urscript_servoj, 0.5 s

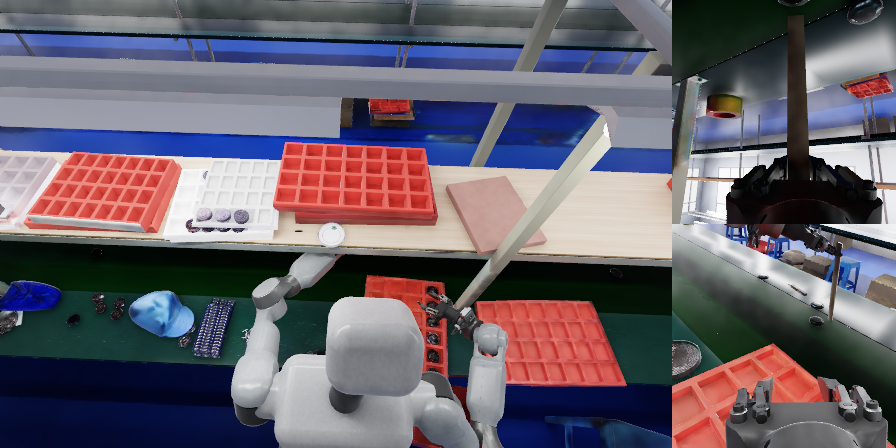R joints 93 -59 -116 111 6 -20 -65, 423 -312 190, 65 55 -53, 70 -70 14, 53. L joints 1 -83 40 -46 125 -9 4, 813 -104 231, 80 -50 -34, 53 85 2, 25. Camera -129 22 1470, 57 2 -82, 4 -100 1
servoj([1.6312, -1.0309, -2.0290, 1.9432, 0.1008, -0.3456, -1.1431]) # right
rq_move(104) # right
servoj([0.0095, -1.4544, 0.6960, -0.7942, 2.1824, -0.1599, 0.0669]) # left
rq_move(185) # left

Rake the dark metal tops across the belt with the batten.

rq_move(103) # right
servoj([0.0199, -1.4664, 0.7023, -0.7635, 2.1864, -0.1344, 0.0568]) # left
rq_move(255) # left
